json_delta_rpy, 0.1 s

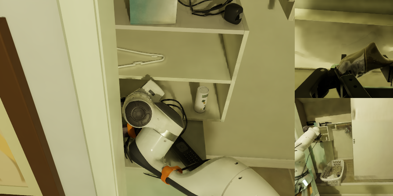R 740 -420 860, 60 -52 -61, 66 75 0, 51. Camera 126 136 1658, 52 -51 -69, -70 -72 1

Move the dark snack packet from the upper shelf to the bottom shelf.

{"arm": {"position": {"x": 3.4, "y": -3.0, "z": -3.6}}}
